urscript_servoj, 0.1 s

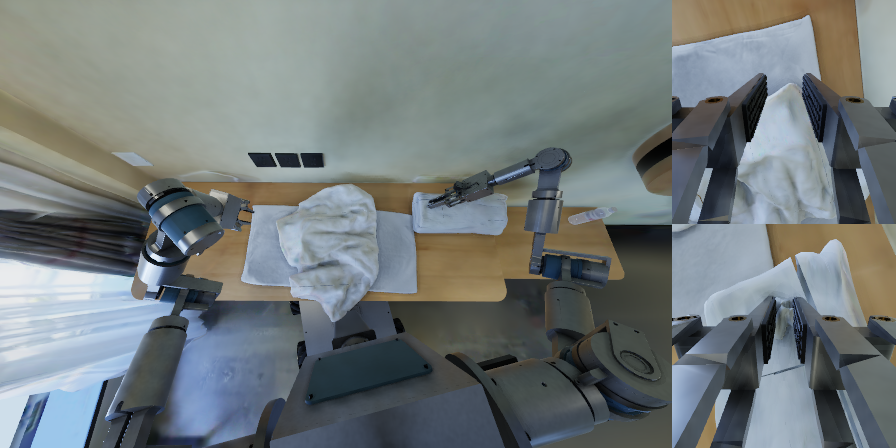R joints 144 -42 -103 -60 74 113 -59, 474 -451 104, 9 50 -86, 85 -50 -20, 13. L joints -148 -86 135 -104 -39 130 -125, 513 257 267, 26 5 -97, 87 -45 21, 31. Camera 246 20 874, 28 -6 -96, -21 -98 0
servoj([2.5077, -0.7371, -1.7907, -1.0546, 1.2980, 1.9654, -1.0221]) # right
rq_move(219) # right
servoj([-2.5842, -1.5036, 2.3572, -1.8180, -0.6854, 2.2745, -2.1770]) # left
rq_move(171) # left

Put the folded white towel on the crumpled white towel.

servoj([2.5522, -0.7382, -1.7667, -1.0638, 1.3245, 2.0183, -0.9800]) # right
rq_move(255) # right
rq_move(173) # left
